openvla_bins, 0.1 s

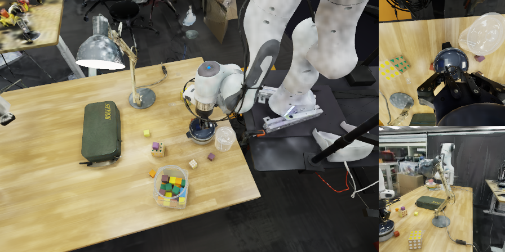R 60 -7 928, 0 51 86, 18 85 -50, 31. Camera 897, 0 -51 -86

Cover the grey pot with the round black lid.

128 130 130 128 128 128 0
